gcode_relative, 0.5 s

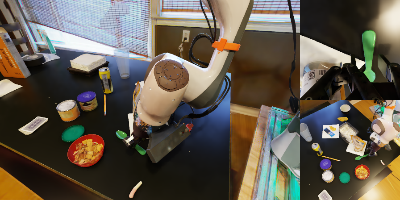R 460 249 38, 38 -7 -92, 21 98 1, 41. Camera 213 501 479, 48 -65 -59, -82 -58 -3

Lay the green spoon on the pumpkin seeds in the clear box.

G91 G1 X2.2 Y5.3 Z-18.3 A-1.0 B-2.4 C5.3 S42.3
